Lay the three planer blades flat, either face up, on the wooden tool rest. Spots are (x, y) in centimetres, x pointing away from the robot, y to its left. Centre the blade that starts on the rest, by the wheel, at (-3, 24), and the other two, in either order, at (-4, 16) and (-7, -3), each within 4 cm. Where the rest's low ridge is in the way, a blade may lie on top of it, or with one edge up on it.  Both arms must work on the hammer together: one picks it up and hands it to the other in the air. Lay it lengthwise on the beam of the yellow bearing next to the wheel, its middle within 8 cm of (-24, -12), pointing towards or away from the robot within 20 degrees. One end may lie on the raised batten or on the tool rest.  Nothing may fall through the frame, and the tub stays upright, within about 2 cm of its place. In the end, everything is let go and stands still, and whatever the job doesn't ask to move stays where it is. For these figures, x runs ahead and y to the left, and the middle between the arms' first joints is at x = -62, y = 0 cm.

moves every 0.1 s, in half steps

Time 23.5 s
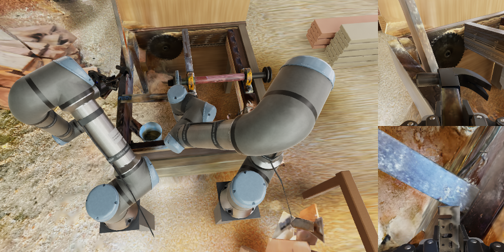C561 R494746369512599493557487419026 L396737457540543581589504454030

R460452536500508500490
R437430556503512501490
R404432586504522503490
R379440610504532503490
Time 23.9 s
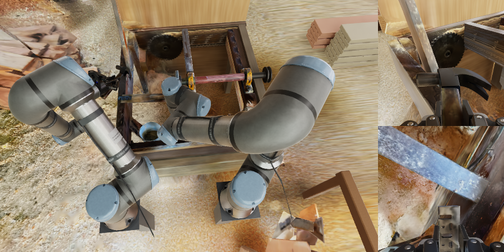C561 R487739376511599493553488416026 L396737457540543581589504454030

R361460628504540504490
R349476641504544504490
R343490646506546504490
R340498650506548504490
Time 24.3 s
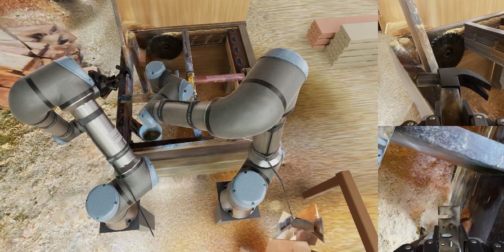C561 R469735392508599493538491408026 L396737457540542581589504454030

R338502650506548504490
R337504651504548504490
R337506651504548504490
R337508653504550504490
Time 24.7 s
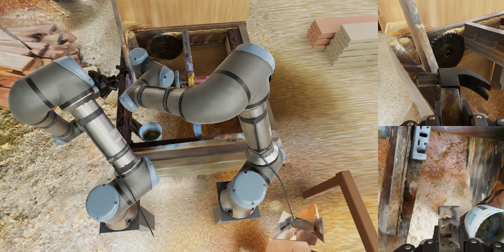C561 R449735410505600495519494402026 L396737457540542581589504454030

R353524639504546504490
R368540625504542504490
R403558591504530503490
R433570563503520501490
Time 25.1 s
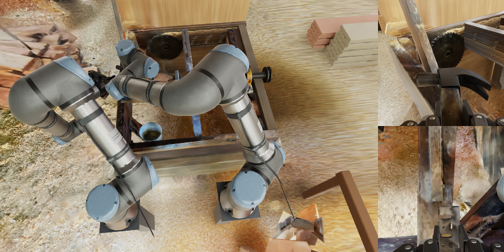C561 R433738425502600496502496400026 L396737457540543581589504454030

R462568537502510499490
R479560521
R490544512
R496528504
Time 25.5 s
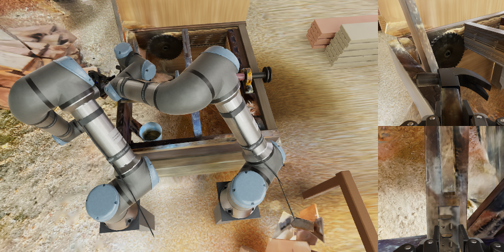C561 R429745428502600496499496400026 L396737457540543581589504454030

R498518501
R498510501
R500508500
R500506500
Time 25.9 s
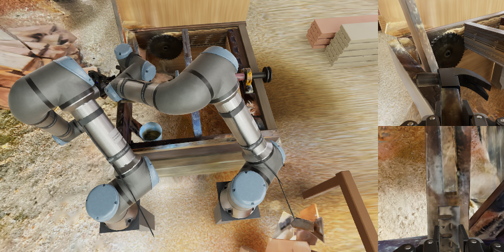C561 R429746429502600497499497400026 L396737457540543581589504454030

R500506500
R500504500
hold
hold
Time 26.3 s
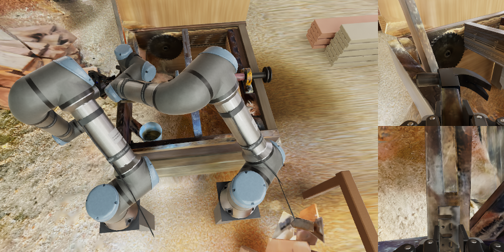C561 R429747429503600497499497400026 L396737457540543581589504454030

hold
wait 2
R500498500500500500516
R500498500500500500516
R500498500500500500516
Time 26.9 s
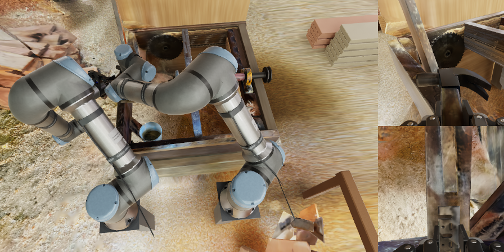C561 R429747429503600497499497400026 L396737457540543581589504454030

R500498500500500500516
R500486500500500500516 L502488499
R500476500 L503474496
R513450494499494503500 L527458478498506501490
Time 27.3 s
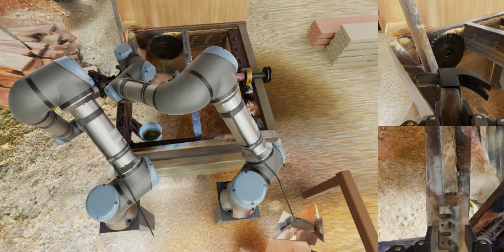C561 R429746429503600496499496400042 L396736457540543581589504454030

R525426487500488504500 L550446457496510502490
R560414468498474510500 L586450426494520501490
R594408451498460514500 L616456401492526502490
R622406435498450519500 L636464383492530502490
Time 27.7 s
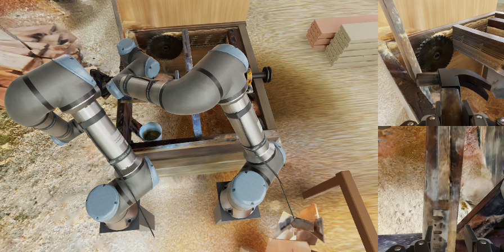C561 R435736425500600496508496400042 L405731449545545577585503448030

R638406426497442521500 L650470371492532502490
R646406420497438521500 L656474366490534503490
R651408418498436523500 L659476362490534503490
R642414422499438521505 L659476362489536501490
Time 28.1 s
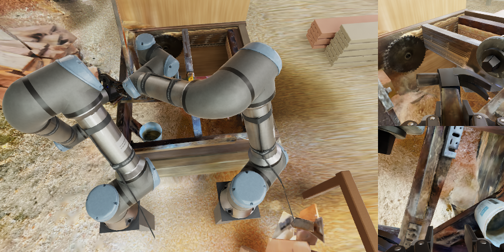C561 R452725416492599494533497406042 L423727434555548568577502437030

R633420426499442521505 L660476359489536501490
R606436440499454516505 L660476359489536501490
R584450453499464512505 L660476359489534501490
R555468468499478507500 L650478367492532502490
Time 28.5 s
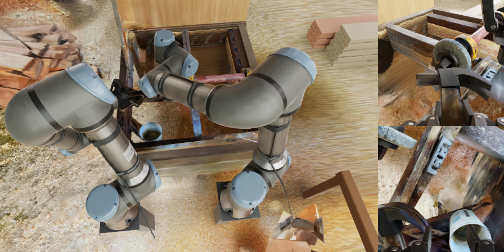C561 R466716409487599491552499415046 L442724417564552557567499426030

R533482481500486504500 L641482375492530502490
R520490490499494503500 L613486399492526502490
R511496495 L588490420494520501490
R505498497 L558494446496514502490
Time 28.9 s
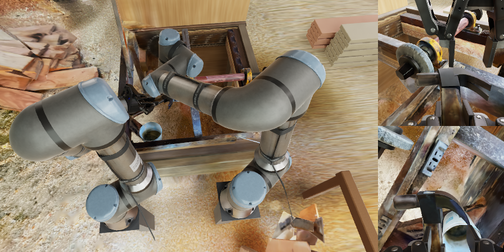C561 R468715407486599490556500417046 L456722405569554548559497419030

R504500498 L535496467498508501490
L520498481
L509498491
L504500496
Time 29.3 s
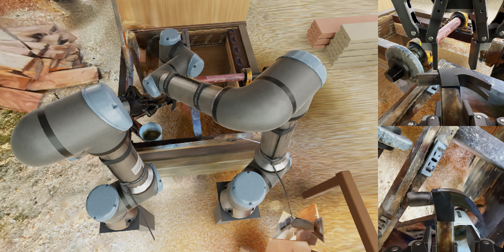C561 R469715407486598490556500417046 L459722402570554546557497418030

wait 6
R497512499
R497524499
R494546496499498498500
R493566495498496496500
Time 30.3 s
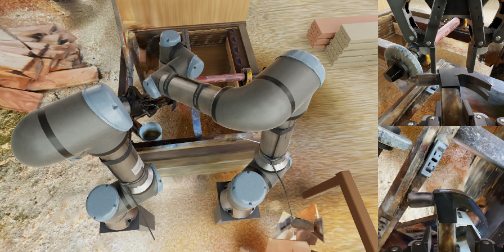C561 R469717407486598490556500417046 L459722401570554546557497418030

R492566493
R492562493
R493552495
R495544494
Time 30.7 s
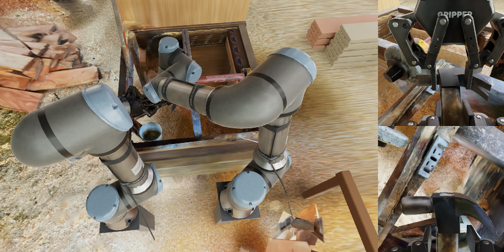C561 R468724406487599490557499418046 L459722401570554546557497418030

R496530497499500498460
R499518498499500498460
R499510498500500500460
R499506498
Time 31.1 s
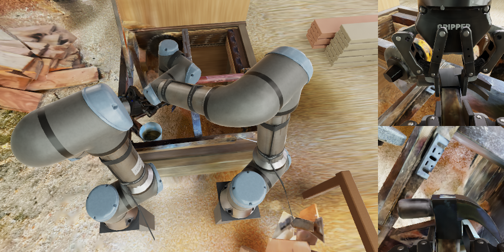C561 R467727406487599489557499418035 L459722401570554546557497418030

R499504498500500500463
R499504498500500500468
R499502498500500500468
R501502497500500500468
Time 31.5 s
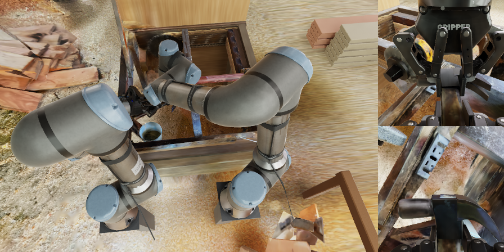C561 R467727406487599490556499417032 L459722401570554546557497418030

L500498500500500500527
L500498500500500500527
L494490496500500500527
L487484493500500500527
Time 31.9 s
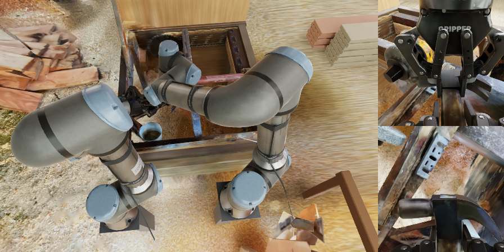C561 R467727406487599490556499417032 L459722401570554546557497418042

L470464479500500500522
L453446468500500500506
R509502500502492499490 L437416455
R516502501502484499490 L427390449
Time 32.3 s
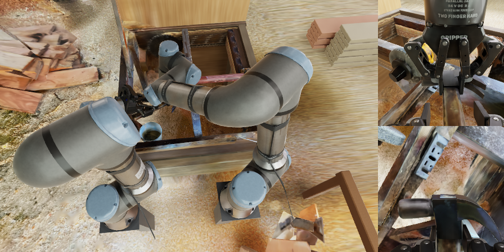C561 R468727406487599490557499418032 L454715399570554546557497418056

R543506501505464497490 L429380448
R568510502509446496490 L436376452
R595514502513426496490 L451398460
R613516502515412495490 L463420467
